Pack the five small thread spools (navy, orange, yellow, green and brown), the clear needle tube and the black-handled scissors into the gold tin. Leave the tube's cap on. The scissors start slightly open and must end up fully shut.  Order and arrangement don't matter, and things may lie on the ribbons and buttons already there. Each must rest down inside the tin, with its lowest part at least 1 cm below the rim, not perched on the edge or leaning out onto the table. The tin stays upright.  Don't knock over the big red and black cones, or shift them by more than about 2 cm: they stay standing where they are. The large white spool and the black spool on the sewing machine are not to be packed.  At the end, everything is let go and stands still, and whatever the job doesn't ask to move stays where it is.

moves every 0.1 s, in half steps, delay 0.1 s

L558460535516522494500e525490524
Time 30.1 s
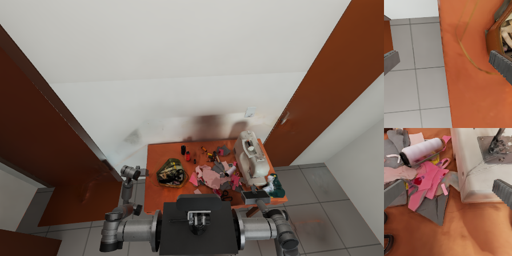C549 R604789361495563578600499507092e625767237 L408787378503595532600496503093e401773319

R502496501 L689358592552570485500e575462574
R503496502 L654382570542554488500e561468559
L674340547552560488500e572452565
L685322531557566491500e577444565
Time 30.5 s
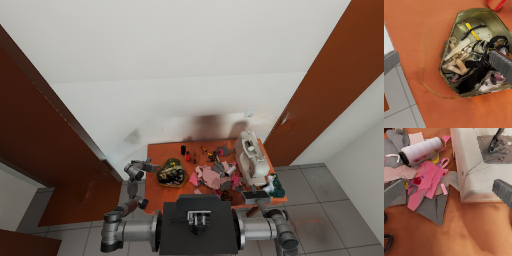C549 R604789361496563577600498507092e625767237 L437764391525581552594493465093e412767329

L604396511532536496500e543466537
L519484501507508500500
L499504502
L497504501
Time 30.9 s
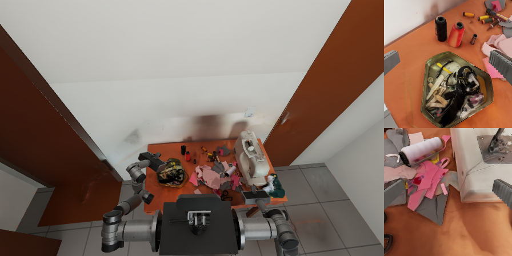C549 R604789361496563577600498507092e625767237 L455746393540569560583499445093e420760336

L500504500
L500506500
hold
hold
hold
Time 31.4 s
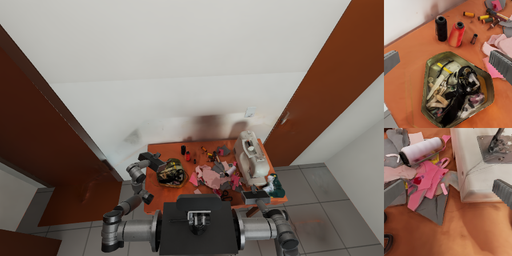C549 R604789361496563577600498507092e625767237 L455747393540569560583499445093e420761336

L513510499497504501500e505502496
L550534498493512503500e519514484
L597568494492524504500e536528466
L642600481489536505500e548542448
L677622459488544504500e560544434
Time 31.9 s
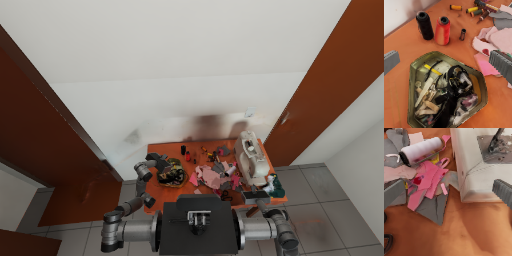C549 R604789361496563577600498507092e625767237 L470757392546573551575499434093e425765331

L700632432491550503500e568542423
L715632403493552500500e572536414
L717620380497552498500e574526410
L707598366501550496500e570516412
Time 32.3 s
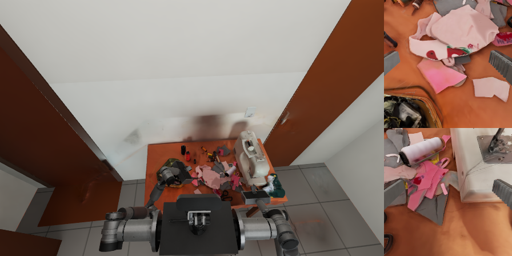C549 R604789361496563577600498507092e625767237 L513784377559576527546496411093e439773315

L685574363503544492500e563508420
L653548375507536490500e551502430
L613528400507528490500e538500449
L567512439503516495500e523498470
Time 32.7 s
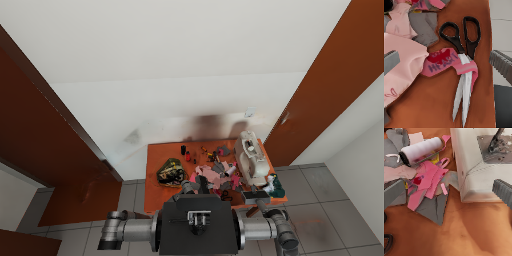C549 R604789361496563577600498507092e625767237 L549798350569572510516499401093e450775300

L526504477e510498490
L505500496
hold
hold
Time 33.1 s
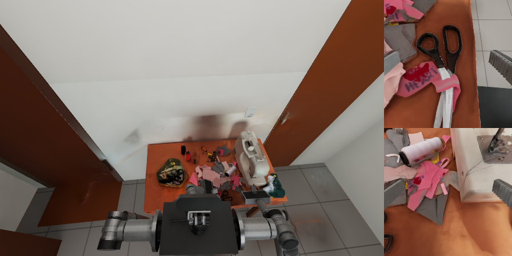C549 R604789361496563577600498507092e625767237 L555799345570571508511500401093e453775297

hold
L506512499498500499460
L510522500498498499460
L512524501500498500471
L512526501500498500484
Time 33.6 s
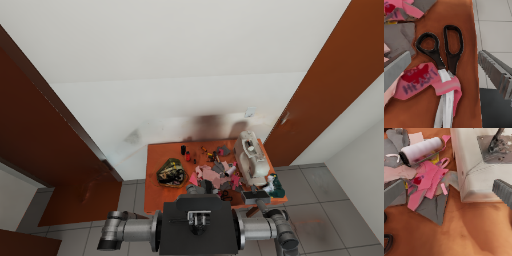C549 R604789361496563577600498507092e625767237 L556801345571570508512499401069e453775296

L509520501500498500494e509500484
L509520501e510498482
L512520501
L512522501
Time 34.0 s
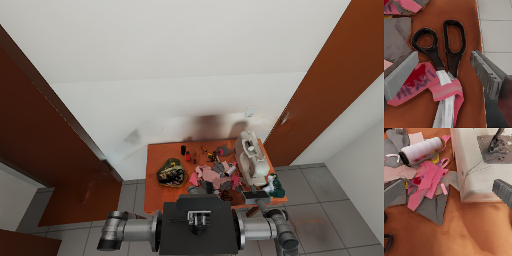C549 R604789361496563577600498507092e625767237 L558806345570571509513499401054e454775294

L512522501501498498500
L510520500
L506512499
L502510501
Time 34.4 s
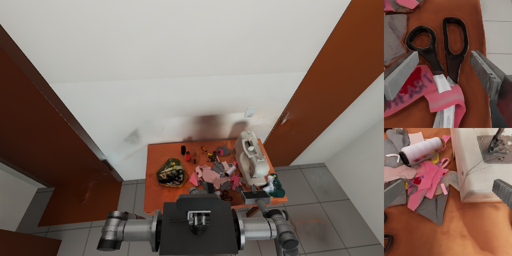C549 R604789361496563577600498507092e625767237 L560810345571570510514499401054e454775293

L500514500
L500516500e505500489
L500514500e505498489
L500512500
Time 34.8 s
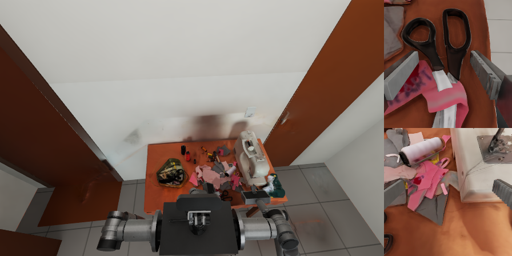C549 R604789361496563577600498507092e625767237 L560813346571570510514500401054e454775292

L500510500
L500508500
L500508500
L500508500
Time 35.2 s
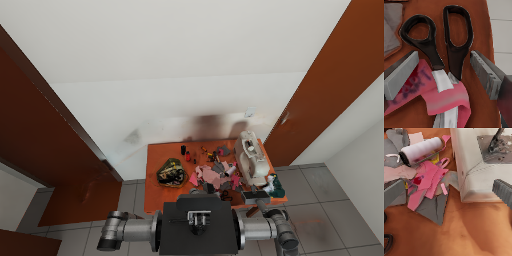C549 R604789361496563577600498507092e625767237 L560815346571570510514500401054e455775291

L500506500
L500502500499498502460
L498502499499500502460
L498502499500500500467
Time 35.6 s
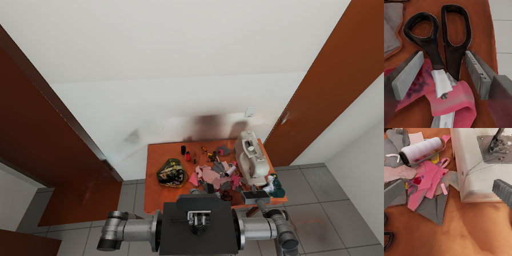C549 R604789361496563577600498507092e625767237 L561815346571570511515500401043e455775291

L500502500500500500478
L498502499500500500480
L498500499500500500481
L500500500500500500481
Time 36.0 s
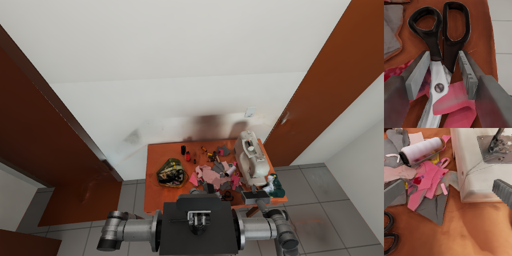C549 R604789361496563577600498507092e625767237 L561815346571569511514500401030e455775291

L503500499
L504498501
L506498502
L506498502
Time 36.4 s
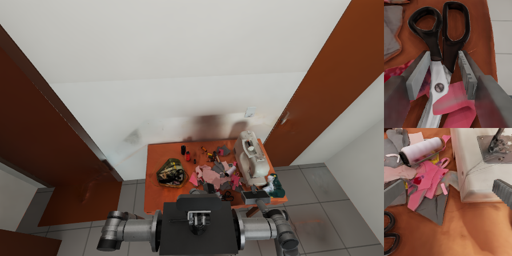C549 R604789361496563577600498507092e625767237 L562815346571569510514500401029e455775291

L504498501
L504498501
L504498501499500497490
L504498501
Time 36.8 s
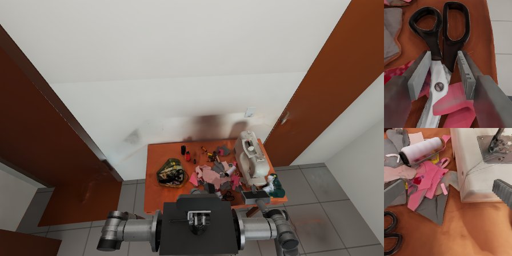C549 R604789361496563577600498507092e625767237 L563815346571569510515500401027e456774292

L504498501
L506496502
L506496502
L504498501
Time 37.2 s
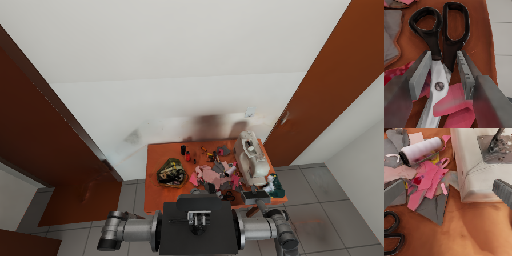C549 R604789361496563577600498507092e625767237 L563814346572569510514499401027e456774292

L504498501
L504496501
L503498502
hold
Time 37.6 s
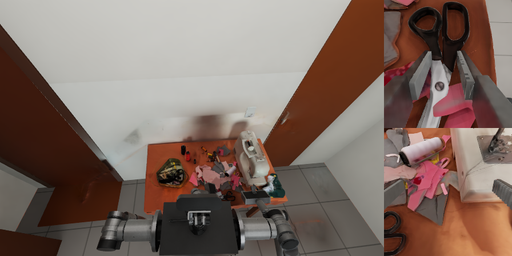C549 R604789361496563577600498507092e625767237 L564814346572569510514499401027e456774292

hold
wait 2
L499488504
L499478512
L499478512502500501490
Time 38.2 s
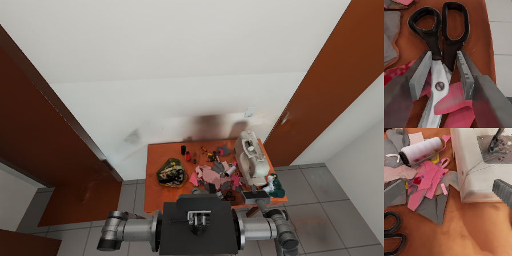C549 R604789361496563577600498507092e625767237 L564814346571570510514499401026e457773292

L494476505
L488476499
L484476499
L482478497
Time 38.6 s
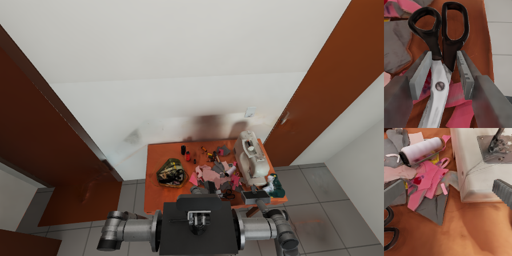C549 R604789361496563577600498507092e625767237 L562809348571570510514500401026e457773293

L484478499
L484476499
L485478497
L492488497
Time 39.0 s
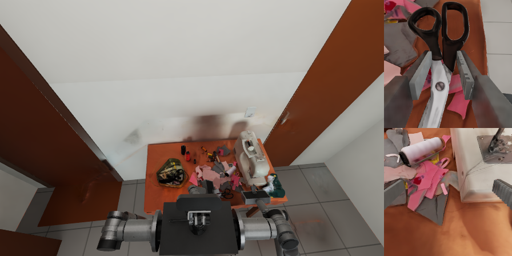C549 R604789361496563577600498507092e625767237 L558804347571570510514500401026e456774293

L500498500
L502500501
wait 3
L487502508499500502490e495500507
L452510530495500504490e481504524
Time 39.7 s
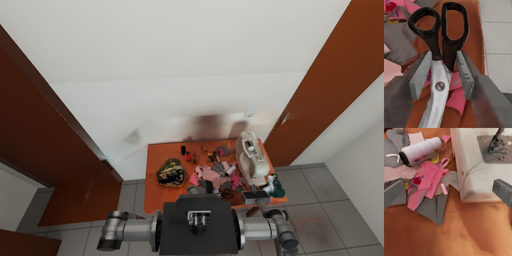C549 R604789361496563577600498507092e625767237 L558803347571570510514500401026e456774293

L410510557491500506490e464508545
L375498579491500506490e448506564
L355472594493502503490e439500577
L348444597498504499490e435492584
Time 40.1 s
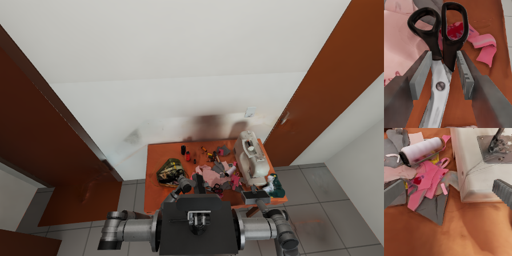C549 R604789361496563577600498507092e625767237 L536804360568573505514494401026e447775303

L355420590505506496490e436484582
L372412572511508495490e442480574
L400420553511506495490e453480557
L440448531507504497490e472486534
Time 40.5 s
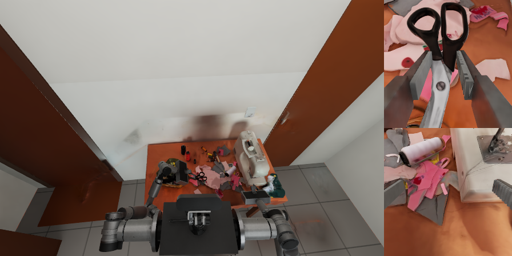C549 R604789361496563577600498507092e625767237 L508789376570571505510497401024e435773317

L478478511504502498487e490494515
L496496502501500498495
hold
hold
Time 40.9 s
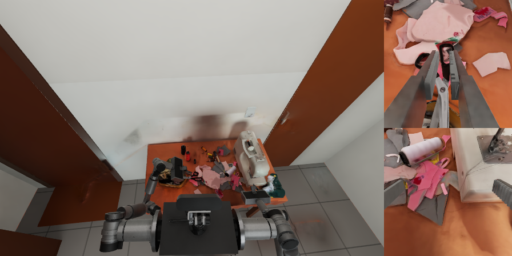C549 R604789361496563577600498507092e625767237 L502784379571570506509500400011e432771321

hold
L479512502499502502500e487502501
L424538511498504503500e456506501
L368558518498506503500e422510500
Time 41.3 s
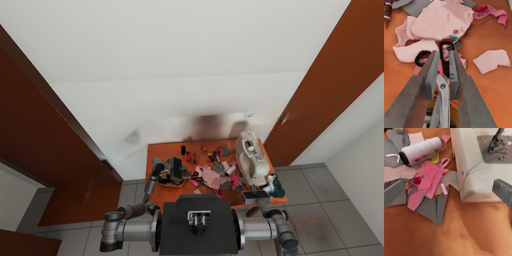C549 R604789361496563577600498507092e625767237 L498786379571570505507499400011e429771321

L339556522e406508498
L348536519501502498500e412502497
L397516512e441498498
L459504503e476498500
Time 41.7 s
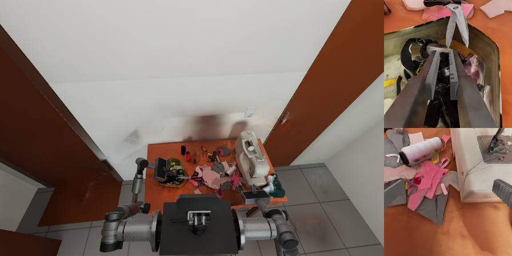C549 R604789361496563577600498507092e625767237 L469796383571571503504499400011e413773320

L493500500
hold
hold
hold
L500488500500500500540
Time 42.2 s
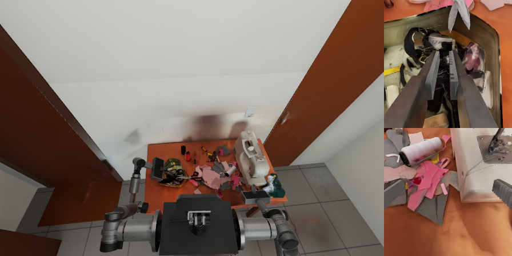C549 R604789361496563577600498507092e625767237 L466796384571571503505499400011e410773320

L500476500500500500540
L501470503500500500540
L502472501500502500528
L500472500500502500515
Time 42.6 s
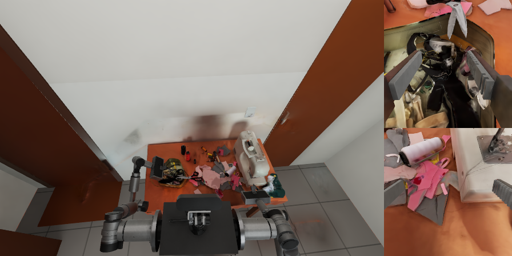C549 R604789361496563577600498507092e625767237 L466792384570571502504499400053e410772322

L500470500
L500470500
L500478500
L500490500
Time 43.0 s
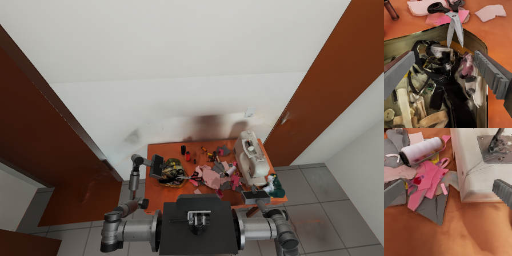C549 R604789361496563577600498507092e625767237 L466787383570571502503499400061e411770325

hold
hold
hold
L517504500496498502500e512500504
L560516498486496510500e543492515
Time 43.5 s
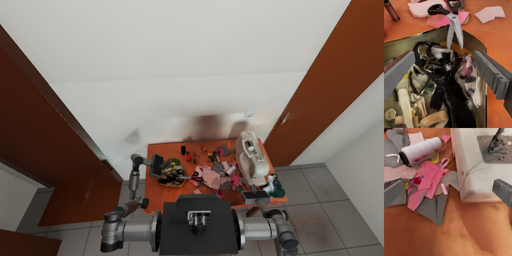C549 R604789361496563577600498507092e625767237 L466785383570571501503499400061e413769326

L608524492478494521500e577480526
L634518488480490530500e599468532
L633506490489490534500e604462528
L612494493498490530500e592460522
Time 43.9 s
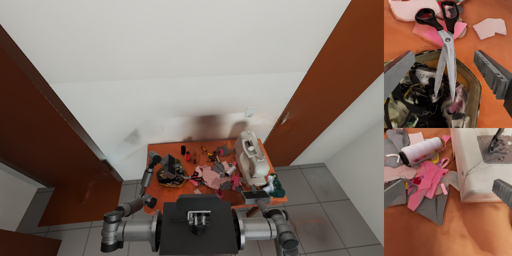C549 R604789361496563577600498507092e625767237 L488790381557582495511486402061e426765330

L571488496504492519500e558472511
L526494501503498507500e522488503
L504498501
hold
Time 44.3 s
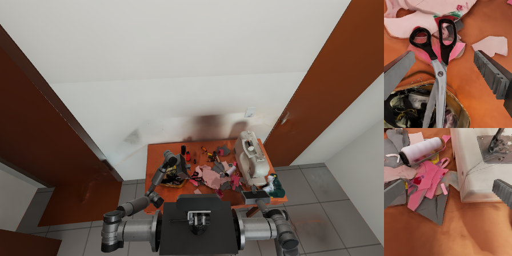C549 R604789361496563577600498507092e625767237 L501788380547588497517488402061e438760333

hold
hold
L504512505497498501500
L507522507496496499500
L508524506494496498500
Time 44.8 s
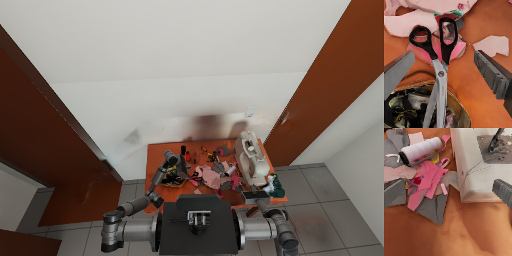C549 R604789361496563577600498507092e625767237 L501789381547588497518487403061e438760333

L508522506494496498500
L507520505496496499500
L507518505
L508518503496498499500
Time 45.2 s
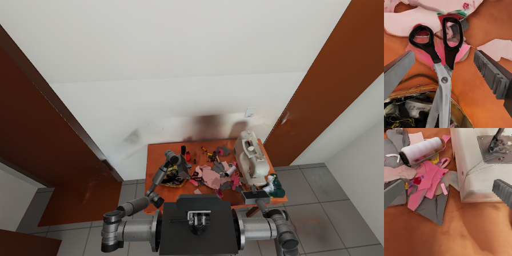C549 R604789361496563577600498507092e625767237 L503794383548588495521483404061e438760333

L506516502
L505512503498498499500
L505512503498496499500
L503512502
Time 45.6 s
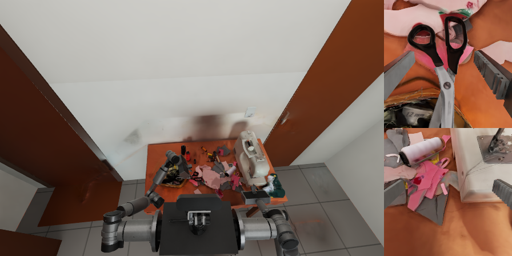C549 R604789361496563577600498507092e625767237 L504797383548587494522481404061e438760332

L503510502496498499500
L502506501
L500504500
L499506497
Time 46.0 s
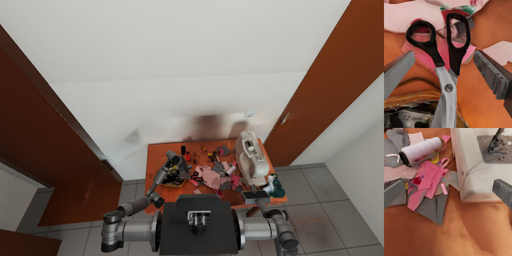C549 R604789361496563577600498507092e625767237 L504800383548587493524479405061e439760332

L499508497
L498506499
L498506499
L498506499
